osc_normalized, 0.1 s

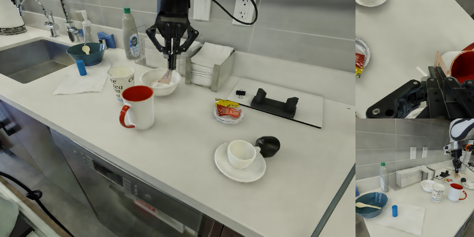R 468 -172 188, -23 -11 -97, -68 73 8, 7. Camera 66 -431 398, 66 40 -63, 51 -86 0

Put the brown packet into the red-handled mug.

[-0.076, 0.090, -0.015, -0.018, -0.056, -0.104, 0.99]
